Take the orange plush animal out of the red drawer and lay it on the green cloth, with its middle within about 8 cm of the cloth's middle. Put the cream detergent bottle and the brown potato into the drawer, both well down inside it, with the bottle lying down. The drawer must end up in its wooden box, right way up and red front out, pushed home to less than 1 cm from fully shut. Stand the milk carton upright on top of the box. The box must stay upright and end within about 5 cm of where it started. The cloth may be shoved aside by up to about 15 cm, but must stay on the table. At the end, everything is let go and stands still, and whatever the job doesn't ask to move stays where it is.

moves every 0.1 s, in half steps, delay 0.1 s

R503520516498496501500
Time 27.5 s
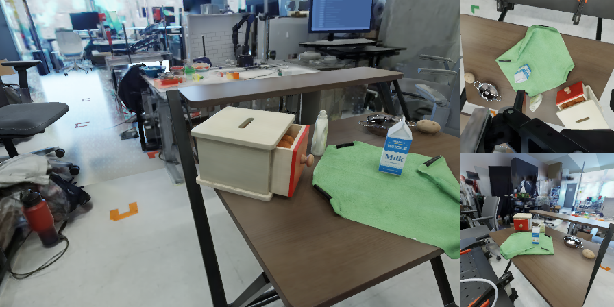C527 R565462303509597522417519447089e637395196

R505542531496494502500
R510580563495486502500
R513612590491480504500
R518636612488476503500
R521646622487476501500
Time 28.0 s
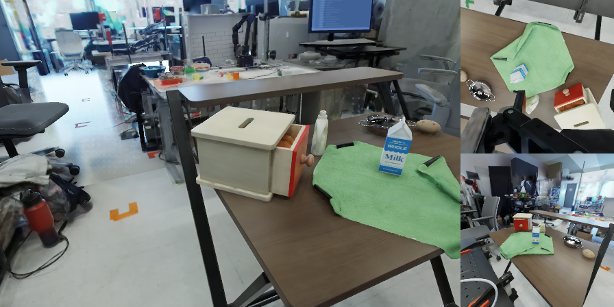C527 R567472309506598520420517442089e635392202

R519650625487474501500
R516650626487474501500
R514650627487472501473
R514648627487472501473
R512646632487472499476
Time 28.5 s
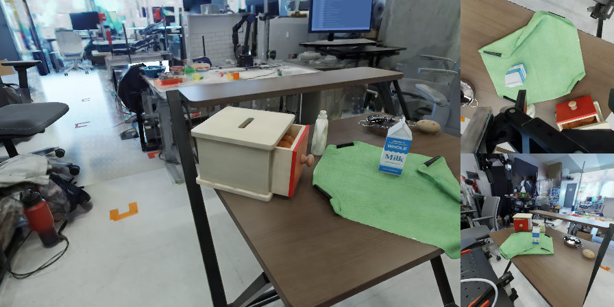C527 R571497327502599514428511431087e627387223

R511646635487472499486
R510648638487472499495
R509650640487472501500
R507640632489474500500
R503630623490476502500
